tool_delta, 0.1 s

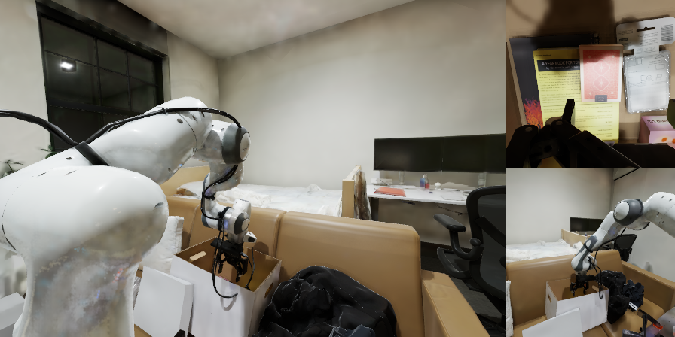R -115 543 849, -21 97 -7, -88 -16 45, 85. Camera 721, 0 8 100, 100 1 0

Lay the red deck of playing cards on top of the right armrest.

R493489515502498501500
